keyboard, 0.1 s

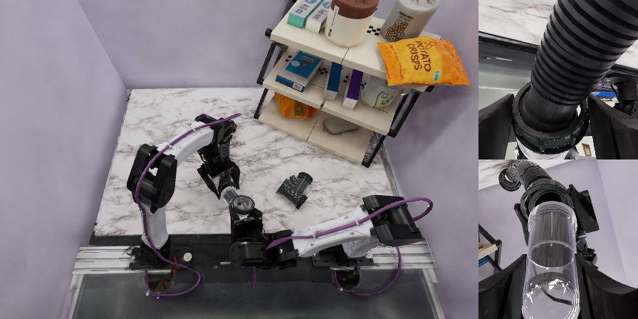R -7 780 272, -45 49 74, -89 -30 -34, 46. L -45 828 357, 22 89 -40, 87 1 50, 67. Camera 940, 0 87 50, 100 0 0

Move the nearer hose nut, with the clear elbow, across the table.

R> f1 w2 e1 j2 x8 L> x7
